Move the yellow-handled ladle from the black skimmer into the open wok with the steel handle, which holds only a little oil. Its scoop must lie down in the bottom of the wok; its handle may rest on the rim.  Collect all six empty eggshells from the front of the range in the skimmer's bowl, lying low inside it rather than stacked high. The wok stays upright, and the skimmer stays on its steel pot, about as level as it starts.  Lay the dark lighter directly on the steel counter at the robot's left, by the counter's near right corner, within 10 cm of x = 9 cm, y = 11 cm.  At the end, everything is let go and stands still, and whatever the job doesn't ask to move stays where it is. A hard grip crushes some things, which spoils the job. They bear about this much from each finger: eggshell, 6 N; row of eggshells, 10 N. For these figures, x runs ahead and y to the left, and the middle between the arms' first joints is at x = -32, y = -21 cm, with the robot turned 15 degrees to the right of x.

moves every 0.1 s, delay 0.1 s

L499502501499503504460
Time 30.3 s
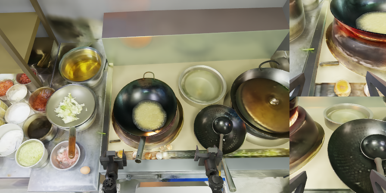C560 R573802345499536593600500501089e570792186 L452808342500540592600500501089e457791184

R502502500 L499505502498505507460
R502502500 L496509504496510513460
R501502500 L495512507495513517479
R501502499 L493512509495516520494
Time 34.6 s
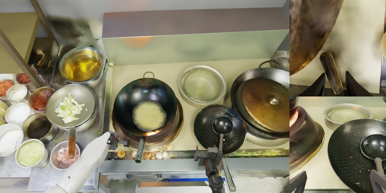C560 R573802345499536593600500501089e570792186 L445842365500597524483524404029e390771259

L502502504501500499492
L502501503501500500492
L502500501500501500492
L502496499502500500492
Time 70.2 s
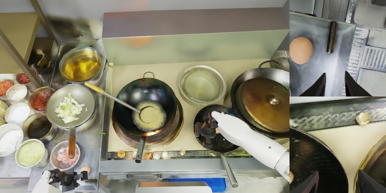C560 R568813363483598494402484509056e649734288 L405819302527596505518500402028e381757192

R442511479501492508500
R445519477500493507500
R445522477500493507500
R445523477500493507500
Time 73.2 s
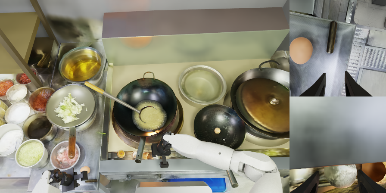C560 R510841344476597491404475490052e616759302 L405819302527596505518500402028e381757192

R496503498499500501495
R497503499499500500495
R497502499
R495500498500500501495
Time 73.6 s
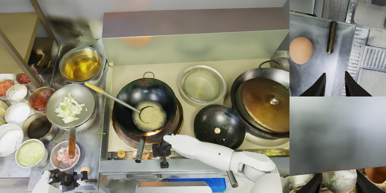C560 R510843344476597491404475490045e616759301 L405819302527596505518500402028e381757192

R495500497500500501495
R497501497
R497501498
R497501498
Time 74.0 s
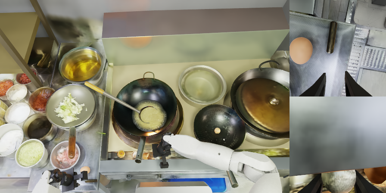C560 R510843344476597491404475490042e616759301 L405819302527596505518500402028e381757192

R498501498
hold
R500500499
R501497499
R502493499
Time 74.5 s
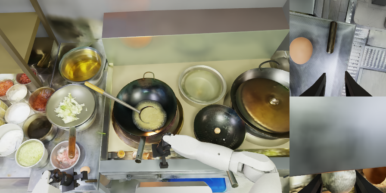C560 R509843344475597492404475490042e616759301 L405819302527596505518500402028e381757192

R505482501
R507472502
R506480501
R504491501
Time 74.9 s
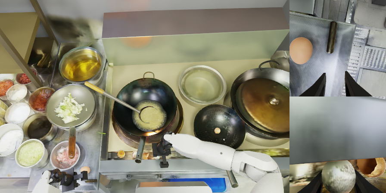C560 R509837344474596491404474491042e618758302 L405819302527596505518500402028e381757192

R504498502
R504499502
R503498503
R503498503
R502498503
R502499502
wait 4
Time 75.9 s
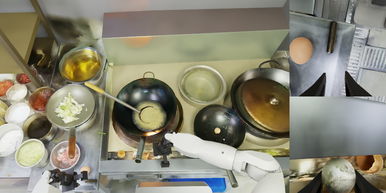C560 R510836344475596491404474490042e619757302 L405819302527596505518500402028e381757192

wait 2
R509495502
R519490505500502499500
R538482508501504498500
R550476513502505497500
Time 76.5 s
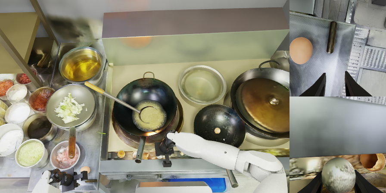C560 R515833344475596491404475491042e623754301 L405819302527596505518500402028e381757192

R558471517502506496500
R560471519501506496500
R558471519500506496500
R557472520500506495500e527479485
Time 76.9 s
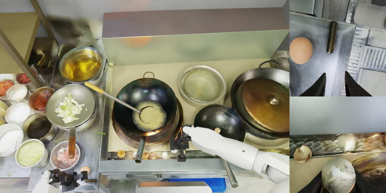C560 R536823350480598493402480499042e636745296 L405819302527596505518500402028e381757192

R557474521500507494500e524481485
R556477520499507495500
R559485519499507495500
R562489522499508494500
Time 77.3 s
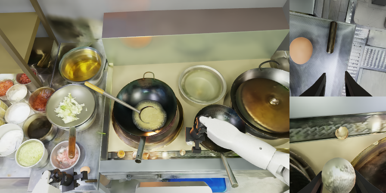C560 R558813357486599493401486507042e645737291 L405819302527596505518500402028e381757192

R562505520499508494500
R558517520499508494500
R551532516499507495500
R546542512499506496500
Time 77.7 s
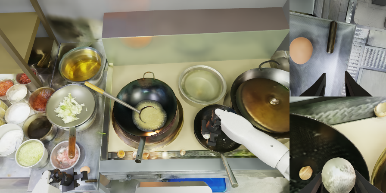C560 R582815367494600494402495518042e650734287 L405819302527596505518500402028e381757192

R537547506498505496500
R530545505498504497500
R514533505
R506523504
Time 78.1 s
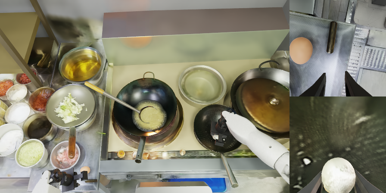C560 R599832370499600492403501525042e649737286 L405819302527596505518500402028e381757192

R500512503500500500513
R498506502500500500513
R497502501500500500508
R497502501e499497503
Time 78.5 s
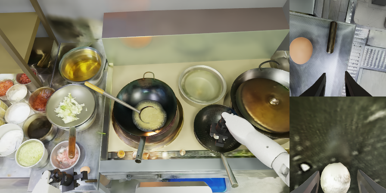C560 R600836371498600492403501525053e647739287 L405819302527596505518500402028e381757192

R497502500e500497503
R497500502
R497498503
R498499502
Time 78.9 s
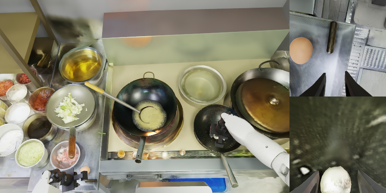C560 R600837370499600491403501524054e647739287 L405819302527596505518500402028e381757192

hold
hold
hold
hold
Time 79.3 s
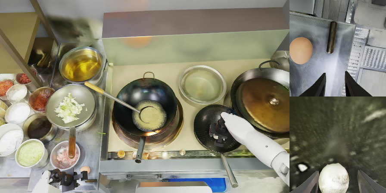C560 R599836371498600492403501524054e647739287 L405819302527596505518500402028e381757192

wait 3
R497490498
R494480496500499500500
R481466493501497500495
R475456490501497499495
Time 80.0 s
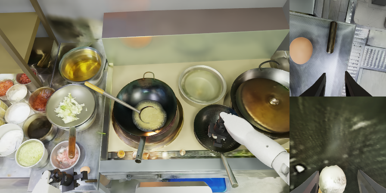C560 R596833369498600491403500523053e648737288 L405819302527596505518500402028e381757192

R463455486502497500500
R456459485502496500500
R450474479501495499500
R447485477501495498500
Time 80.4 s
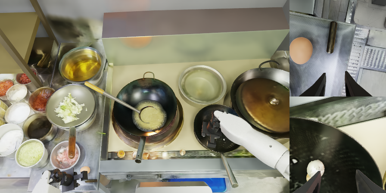C560 R581816364499600493402501520049e649733288 L405819302527596505518500402028e381757192

R443506476501494499500
R442522474500494500500
R450536477500495500500
R457543478499495501500
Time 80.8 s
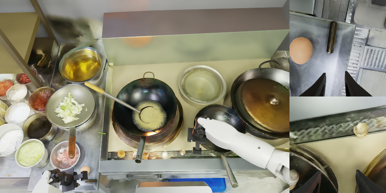C560 R560818356501600495401502514049e643738293 L405819302527596505518500402028e381757192

R468535484499496502500
R478526489e485523499
R490513494e492515497
R498505498
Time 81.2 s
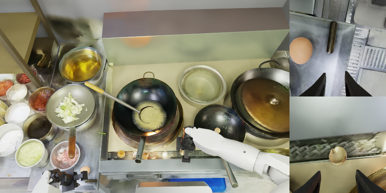C560 R547830349499600494400499509049e636746295 L405819302527596505518500402028e381757192

R502502498
R503501499
R503501500
R503501500
R502500500
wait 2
R502508500
R503515500500499500500
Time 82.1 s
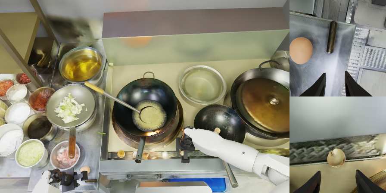C560 R548831349500600494400500509049e635748294 L405819302527596505518500402028e381757192

R502522498
R500526495
R496525494
R494521495
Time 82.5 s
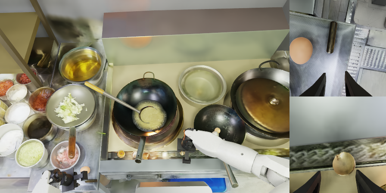C560 R550839350500600495401501510049e635750293 L405819302527596505518500402028e381757192

R495513497500499501495
R496507498500499501495
R497504499499499500495
R497503499499499500495
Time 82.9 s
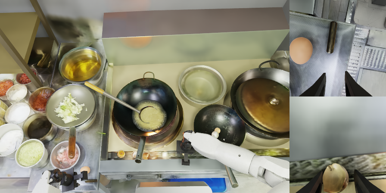C560 R550844349500600495400501509043e633752293 L405819302527596505518500402028e381757192

R496502499500500501495
R496500499
R497501498500500501495
R497501498500499501495
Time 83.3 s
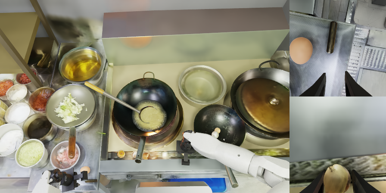C560 R550844349500600495400501509037e633752293 L405819302527596505518500402028e381757192

R497501498
R498500499
hold
hold
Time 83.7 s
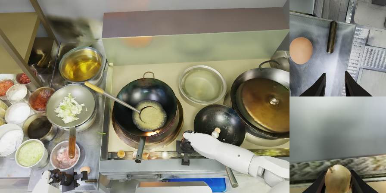C560 R549845349500600495400500509034e633752293 L405819302527596505518500402028e381757192

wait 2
R500496500
R500492501
R500482502
R502474503
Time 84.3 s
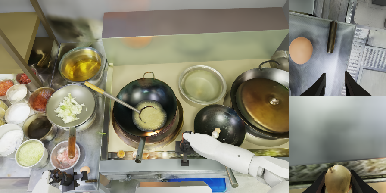C560 R548843348499600494400500508034e633752293 L405819302527596505518500402028e381757192

R503480505
R504490507
R503498502
R503500500
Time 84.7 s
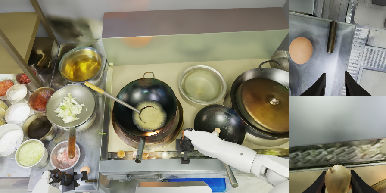C560 R547837349498600495400499508034e634750294 L405819302527596505518500402028e381757192

R503500500
R503500501
hold
hold
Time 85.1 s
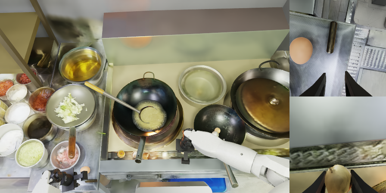C560 R548837349499600495400499508034e634750294 L405819302527596505518500402028e381757192

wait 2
R503490503499502499500
R507481506499503499500
R513466514500505500500
R518452522501508500500
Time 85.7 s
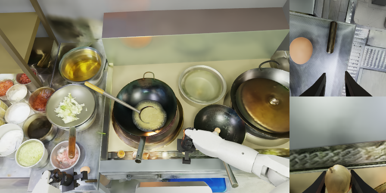C560 R550834349500600492401501511034e636748294 L405819302527596505518500402028e381757192

R527450529502509500500
R532453531502509500500
R540470533501509499500
R545483537500509500500
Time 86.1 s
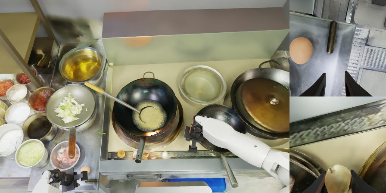C560 R560815360499600493403501523034e641740294 L405819302527596505518500402028e381757192

R548501538500509500500
R547511537500509500500e499505498
R545519536500509500500e495510500
R542526533499508501500
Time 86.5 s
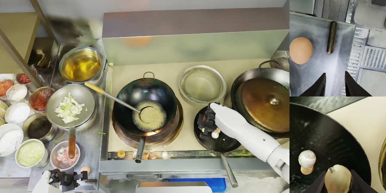C560 R581815376499600493407501536034e643737294 L405819302527596505518500402028e381757192

R538530531499507501500
R535531531500507501500
R529531525500506501500
R524532519499504500500
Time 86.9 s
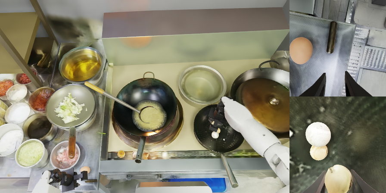C560 R598826389497600493411501546034e639741296 L405819302527596505518500402028e381757192

R513526512
R504520507500501501500
R497511503500500502513
R496506501500499501513
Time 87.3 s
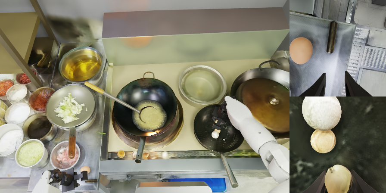C560 R605835393497600493413501549037e634744299 L405819302527596505518500402028e381757192

R497502501500499500507
R496501501
R495501500
R495501500
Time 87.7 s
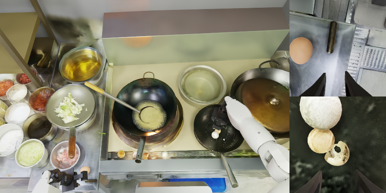C560 R605835394496600493413501549046e634744299 L405819302527596505518500402028e381757192

R497501500
R498501500
hold
hold
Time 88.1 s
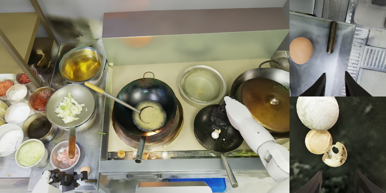C560 R604836394496600493413500549046e634744299 L405819302527596505518500402028e381757192

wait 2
R497490498501499501500
R492480497502498502500
R479469488503495504500
R473463481504493504500
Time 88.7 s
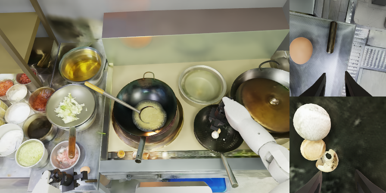C560 R599832391494600493411498545046e636743297 L405819302527596505518500402028e381757192

R463463476505491506513
R457469474505490506513
R452475471505490506507
R450479470505490506500
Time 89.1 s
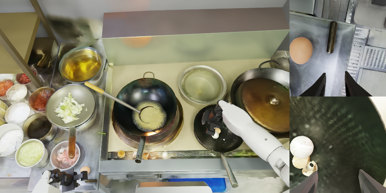C560 R582819382487599498406488532058e643739292 L405819302527596505518500402028e381757192

R449485468504489506500
R450488469504490506500
R449495469505490506500
R447501468505490506500
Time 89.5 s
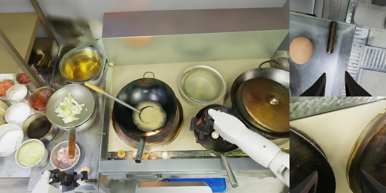C560 R561813369477597503404477516058e645740289 L405819302527596505518500402028e381757192

R447510468504490507500
R444516468504489508500
R443520469504489507500
R443521471503490507500
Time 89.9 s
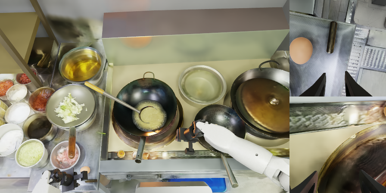C560 R540816358467594506405467500058e642746288 L405819302527596505518500402028e381757192

R441520476503491507500
R440520479503491507500e470531505
R440518482502491506500e466531507
R441520482501491505500
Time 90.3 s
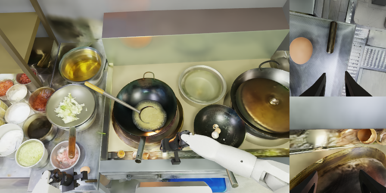C560 R518825348458591505410459486058e632756290 L405819302527596505518500402028e381757192

R453513489501493504500
R465508493501495503500
R483503499
R497502502
